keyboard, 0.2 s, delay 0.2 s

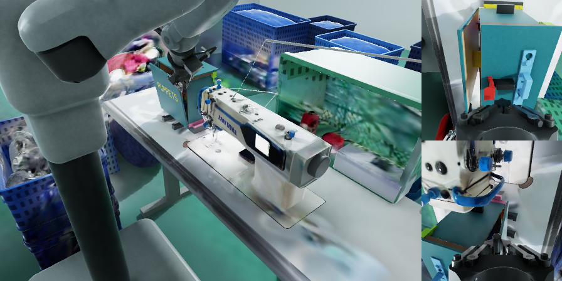R -97 493 1012, -5 81 58, -75 35 -56, 14. L -125 407 1162, 42 85 -31, 75 -13 65, 0. Camera 711, 0 58 82, 100 0 0

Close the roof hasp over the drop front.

R> d4 r1 w2 x7
